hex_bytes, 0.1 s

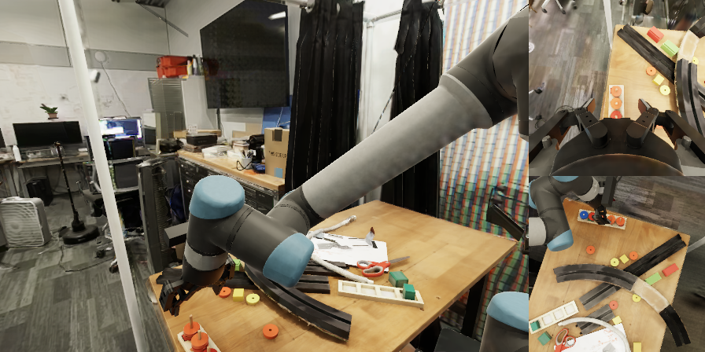R -150 382 468, -28 90 34, 77 0 64, 85. Camera 516, -1 25 97, 100 3 0

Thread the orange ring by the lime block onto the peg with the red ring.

done
